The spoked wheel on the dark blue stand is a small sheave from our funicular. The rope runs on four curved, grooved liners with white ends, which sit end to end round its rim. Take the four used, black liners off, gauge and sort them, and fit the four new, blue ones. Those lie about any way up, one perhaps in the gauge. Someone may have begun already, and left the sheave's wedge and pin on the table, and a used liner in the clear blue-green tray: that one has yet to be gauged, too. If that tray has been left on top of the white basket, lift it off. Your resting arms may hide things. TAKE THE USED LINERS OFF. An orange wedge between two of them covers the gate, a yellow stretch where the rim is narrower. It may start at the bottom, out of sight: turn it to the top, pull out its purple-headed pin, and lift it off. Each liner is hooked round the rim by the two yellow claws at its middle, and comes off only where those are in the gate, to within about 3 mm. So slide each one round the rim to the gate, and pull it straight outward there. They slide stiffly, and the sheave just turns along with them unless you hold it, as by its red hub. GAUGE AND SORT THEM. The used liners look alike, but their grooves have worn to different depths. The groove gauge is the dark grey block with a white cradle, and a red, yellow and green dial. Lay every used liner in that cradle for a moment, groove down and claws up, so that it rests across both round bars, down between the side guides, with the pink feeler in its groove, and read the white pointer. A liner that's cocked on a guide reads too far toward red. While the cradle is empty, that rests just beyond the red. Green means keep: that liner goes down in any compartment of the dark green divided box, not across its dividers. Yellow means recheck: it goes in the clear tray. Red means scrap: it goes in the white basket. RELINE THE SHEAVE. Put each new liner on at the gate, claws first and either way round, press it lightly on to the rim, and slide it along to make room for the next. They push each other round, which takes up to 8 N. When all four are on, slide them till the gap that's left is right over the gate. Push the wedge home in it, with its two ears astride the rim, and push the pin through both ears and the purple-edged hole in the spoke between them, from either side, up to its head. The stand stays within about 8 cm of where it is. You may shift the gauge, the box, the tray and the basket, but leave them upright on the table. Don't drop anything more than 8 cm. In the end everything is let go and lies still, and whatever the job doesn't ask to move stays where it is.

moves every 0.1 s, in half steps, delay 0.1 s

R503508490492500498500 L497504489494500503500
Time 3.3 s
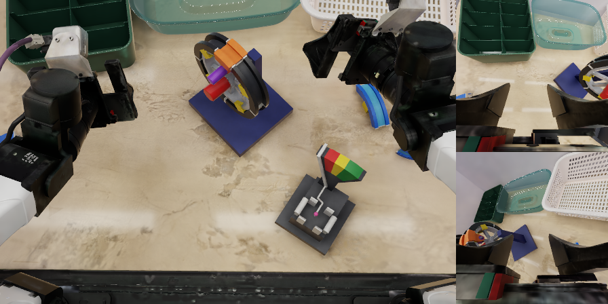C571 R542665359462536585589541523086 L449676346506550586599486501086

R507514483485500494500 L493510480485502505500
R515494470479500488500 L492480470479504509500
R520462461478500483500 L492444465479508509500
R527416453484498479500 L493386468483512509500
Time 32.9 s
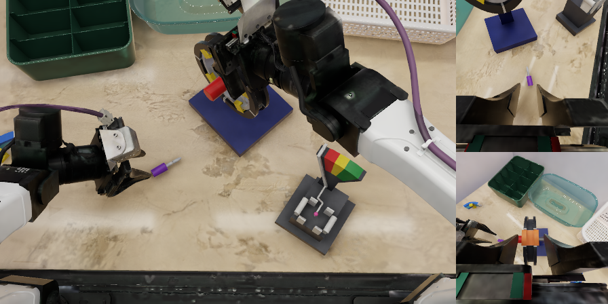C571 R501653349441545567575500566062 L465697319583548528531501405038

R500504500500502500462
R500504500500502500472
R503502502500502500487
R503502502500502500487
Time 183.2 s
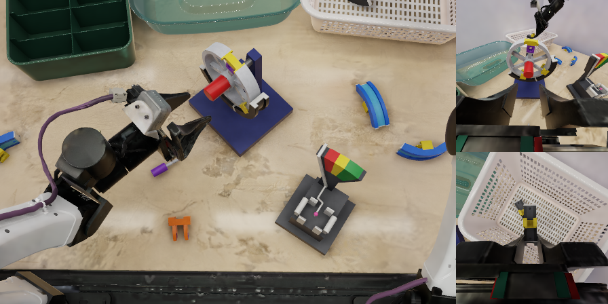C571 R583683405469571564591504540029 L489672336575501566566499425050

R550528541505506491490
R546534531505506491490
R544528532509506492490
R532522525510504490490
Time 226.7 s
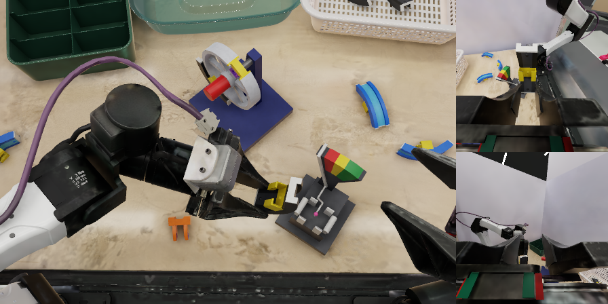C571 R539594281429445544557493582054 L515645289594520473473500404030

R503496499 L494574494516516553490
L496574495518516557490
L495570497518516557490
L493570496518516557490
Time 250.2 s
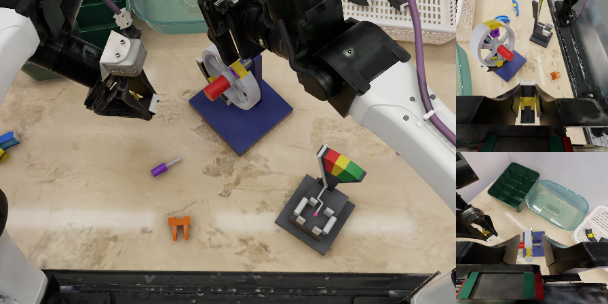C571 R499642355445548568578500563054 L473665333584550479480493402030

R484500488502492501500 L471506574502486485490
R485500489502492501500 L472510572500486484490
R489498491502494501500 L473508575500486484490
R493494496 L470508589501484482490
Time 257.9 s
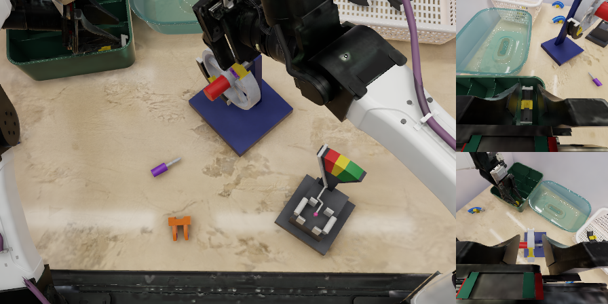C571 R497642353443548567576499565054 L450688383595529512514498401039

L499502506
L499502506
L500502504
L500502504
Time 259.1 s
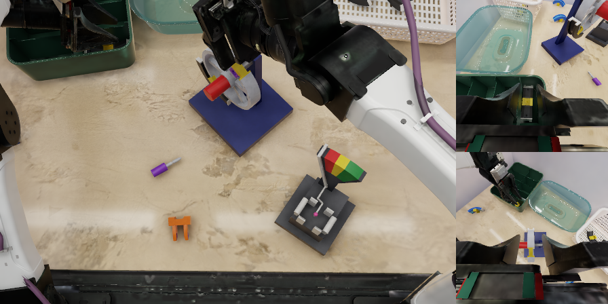C571 R497642353443548567576499565054 L449688383594531512514496401038

L504414500506500497500
L509410505513502494500
L512426500512502491500
L512434500510502490500
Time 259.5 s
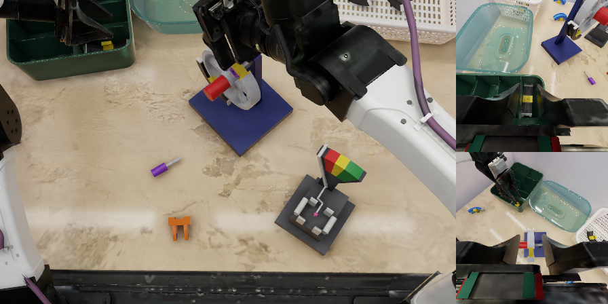C571 R497642353443548567576499565054 L448685384593534512514495401038

L512448495509502489500
L514450496509502489500
L513450498510502490500
L512450500510502490500
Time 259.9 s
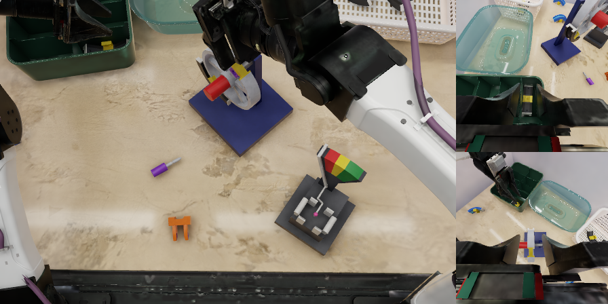C571 R497642353443548567576499565054 L448683384593534512515495401038

L512450500510502490500
L512452500510502490500
L512458500509502492500
L509466501508500493500
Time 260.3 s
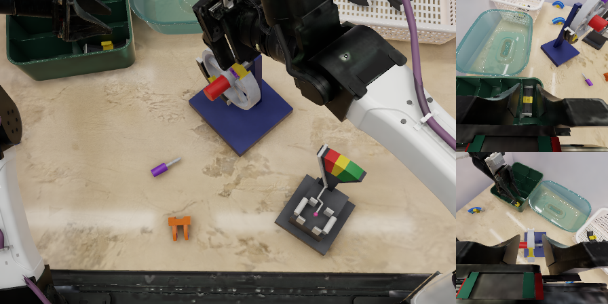C571 R497642353443548567576499565054 L449681384594532512514495401038

L507470500506500497500
L504476500505500499500
L502490501
L502510501
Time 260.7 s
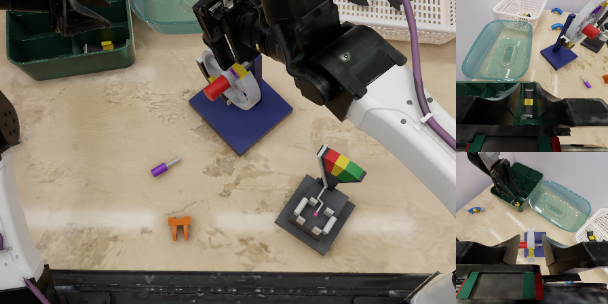C571 R497642353443548567576499565054 L449675383595529513514499401038

L501518503
L501518503
L500518500
L500516500
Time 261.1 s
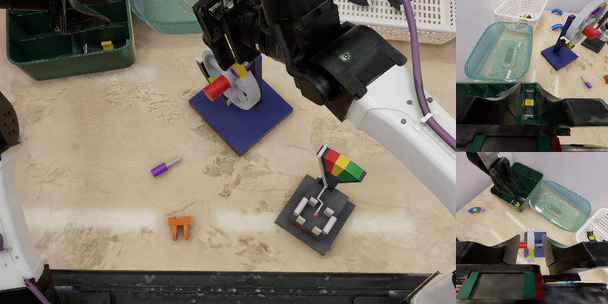C571 R497642353443548567576499565054 L449674384595529513514501401038

L498516499
L498514499
L498512499
L500512500
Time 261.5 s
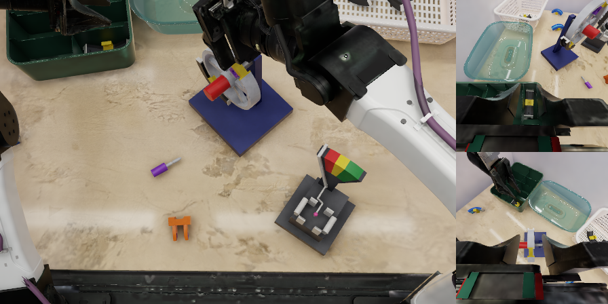C571 R497642353443548567576499565054 L449675384595529513514500401038

L497506494496500502512
L495498488495500504512
L492466474497498510509
L491436460498498515500
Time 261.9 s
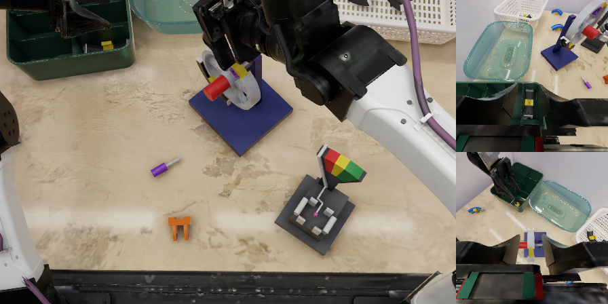C571 R497642353443548567576499565054 L449675384595529513514499401049

L496402440497494521500
L504368426499492525500
L514364416497486526500
L522378418496482528500
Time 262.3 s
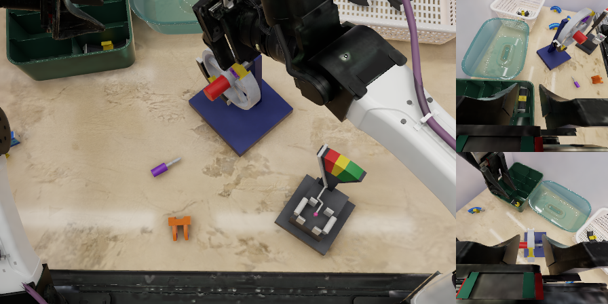C571 R497642353443548567576499565054 L449669378593535514516496401049

L538418427495476525500
L544446444499472522500
L546472457503466515500
L543474474509462512500
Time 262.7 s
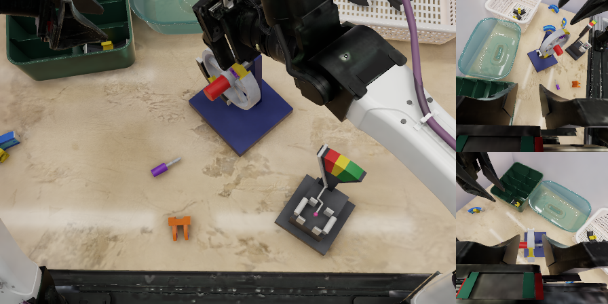C571 R497642353443548567576499565054 L454653363587545518524493403049

L541478485515460506500
L542476495519458499500
L544482500521458491500
L544484504521456487500
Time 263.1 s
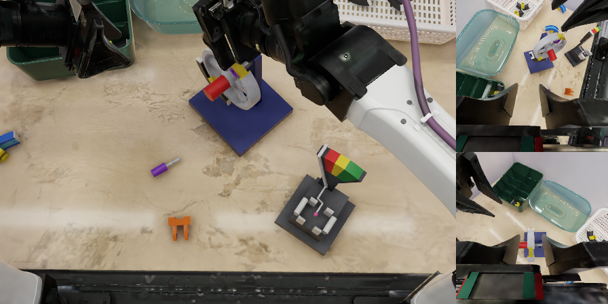C571 R497642353443548567576499565054 L463655352582549530539491408049

L545482510523458481500
L546478513526458476500
L544474512527458469500
L544472512527458465500
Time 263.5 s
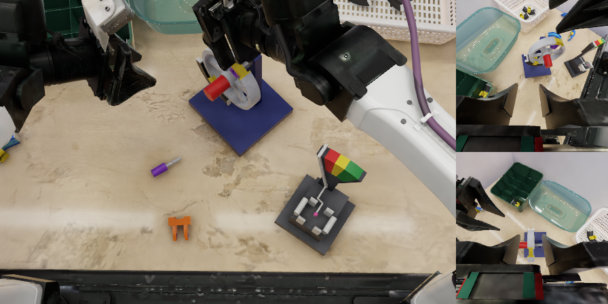C571 R497642353443548567576499565054 L471660346579544543552488415049

L541466512528460459500
L540460514529462454500
L538458515528466452500
L537454512529468450500
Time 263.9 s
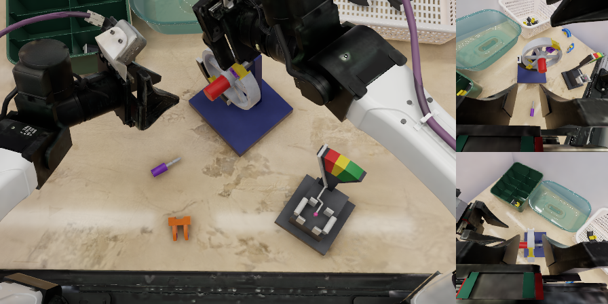C571 R497642353443548567576499565054 L479667341578533554561481423049

L535448511528472447500
L532446509529474445500
L528448507527476446500
L526458508522478450500
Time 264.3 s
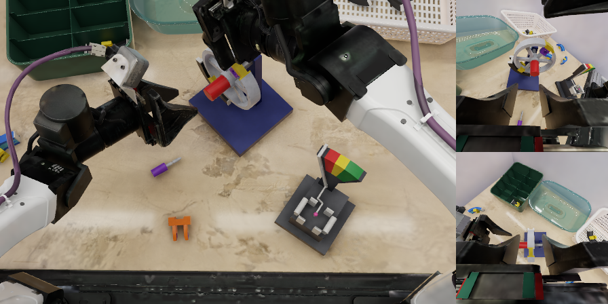C571 R497642353443548567576499565054 L484670338578519560563471428049

L515454511520482461500
L508452514520484470500
L501454514517486478500
L501466510514488483500
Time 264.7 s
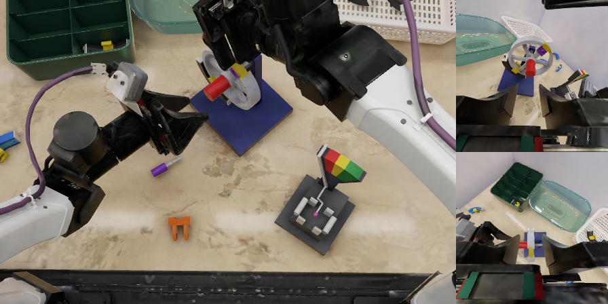C571 R497642353443548567576499565054 L488672336576506564561462431049

L502480508511490488500
L500486507510490490500
L499486509509492492500
L499480509509492492500
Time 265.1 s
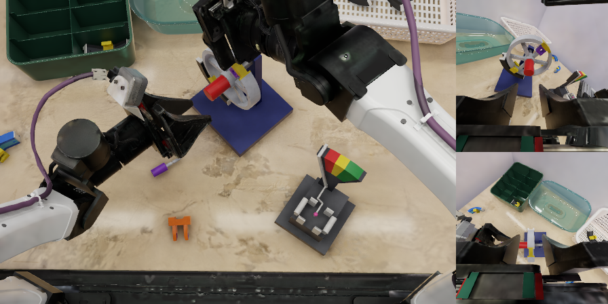C571 R497642353443548567576499565054 L489674335576505565561459432049

L498478511511492493500
L499480509510492494500
L499482509510492494500
L498480511510492494500
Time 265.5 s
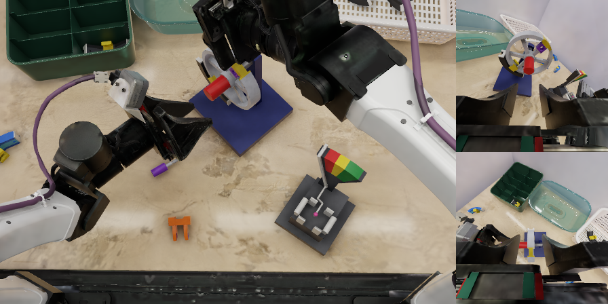C571 R497642353443548567576499565054 L490675334576505564560458432049

L496476514512492495500
L495474513512490495500
L495472513513490494500
L495472513513490494500
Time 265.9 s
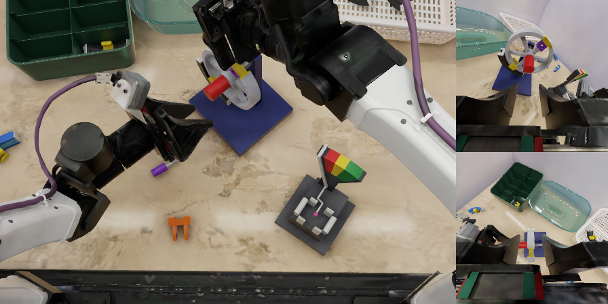C571 R497642353443548567576499565054 L490676334576505565560458432049

L496474511512492495500
L497480510509494496500
L499488506505498499500
L501494503
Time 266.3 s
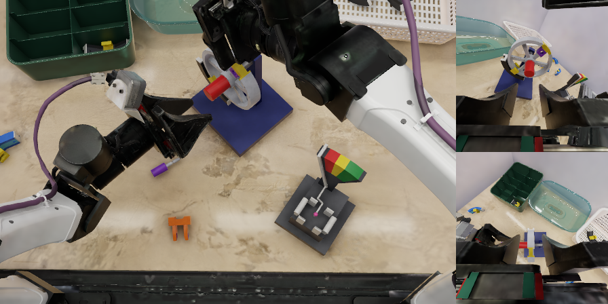C571 R497642353443548567576499565054 L489673336574501567562459433049

hold
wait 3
L503500502
L508500502497502498500
L519500515
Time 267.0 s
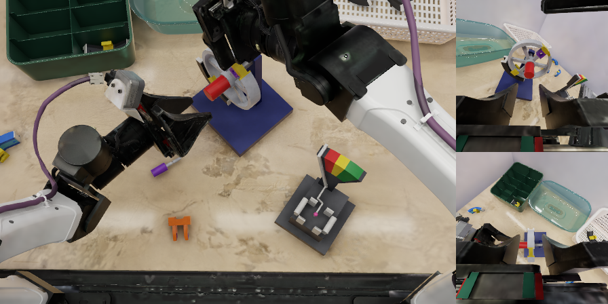C571 R497642353443548567576499565054 L489672336574500568562460433049

L530496529495502497500
L528490528
L527484529
L524490523
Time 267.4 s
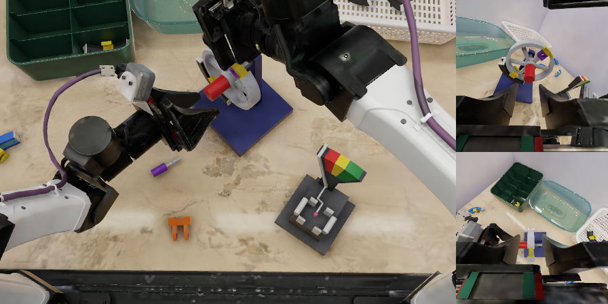C571 R497642353443548567576499565054 L492673338575501567561459432049

L524494523
L522496522
L515496518
L515494518
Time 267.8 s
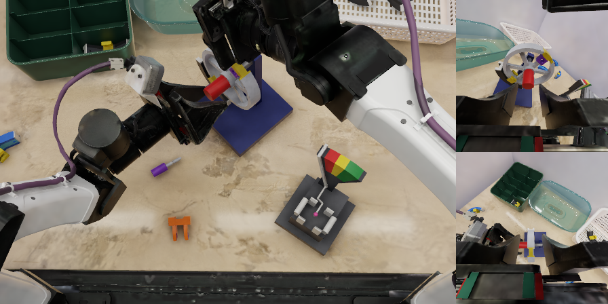C571 R497642353443548567576499565054 L496673341575500566561459432049

L516496516
L518494517
L514494515
L509496512497500498500
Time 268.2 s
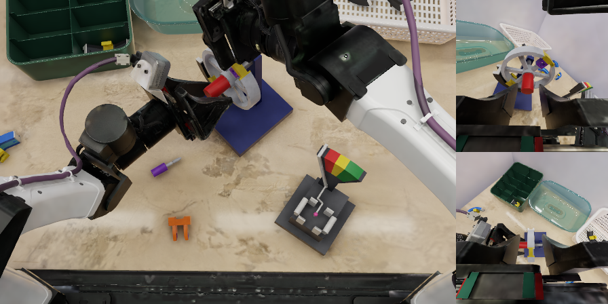C571 R497642353443548567576499565054 L498673342575500566561459432049

L507498511
L507498508
L505496507
L503494506
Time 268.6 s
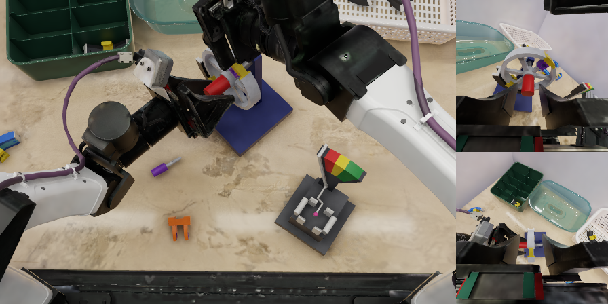C571 R497642353443548567576499565054 L499673343575500566561459432049

L504494505
L504494505
L504496505
hold
hold
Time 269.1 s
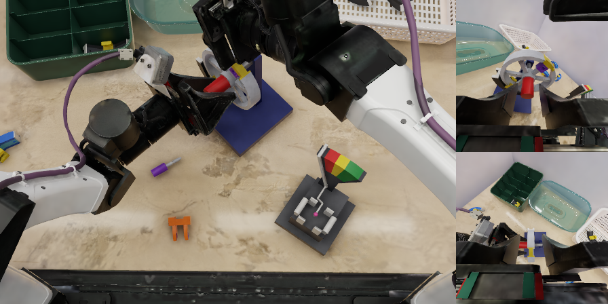C571 R497642353443548567576499565054 L499672344575500566560458432049

hold
hold
hold
hold
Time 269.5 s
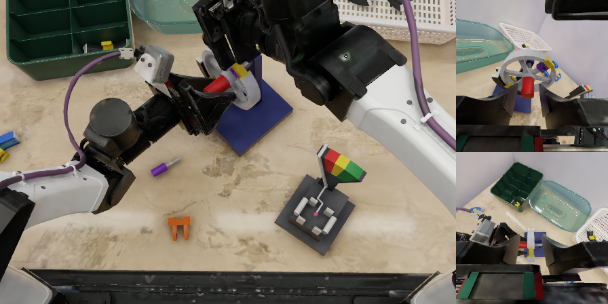C571 R497642353443548567576499565054 L499672344575501566560457432049

hold
L500498500500500500460
L500498500500500500460
L500498500500500500471
L499498502500500500486
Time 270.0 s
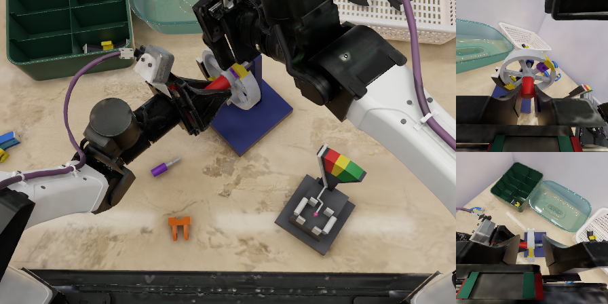C571 R497642353443548567576499565054 L499672344575501566560457432024

L499498502500500500486
L500498500500500500486
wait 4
L496502502511498509490
L493502508521498519490
L491502508533496531490
L489502512544496539490
L489502512568494562490
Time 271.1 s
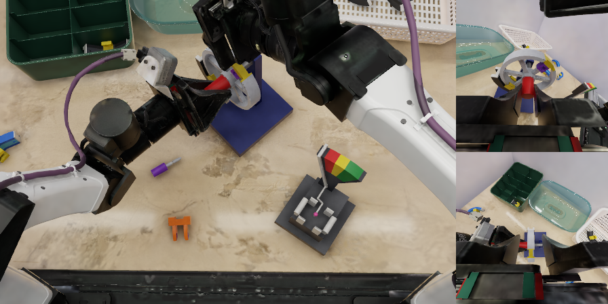C571 R497642353443548567576499565054 L499672344576501566562465429024

L489502512591492583490
L489496512590492580490
L489490512582490570490
L490490510589492574490
